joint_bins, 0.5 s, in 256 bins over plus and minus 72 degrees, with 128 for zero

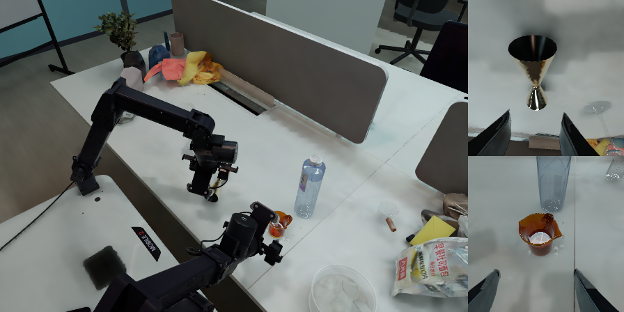R joints 14 50 13 6 2 2, 284 -243 79, 81 18 -55, 20 -98 -2, 76. L joints -52 122 106 -72 -24 98, 314 16 92, 31 22 -93, -50 87 4, 51. Camera -101 -564 838, 47 55 -69, 76 -65 0

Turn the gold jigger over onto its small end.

128 128 128 128 128 128 221 134 133 115 148 129 134 31
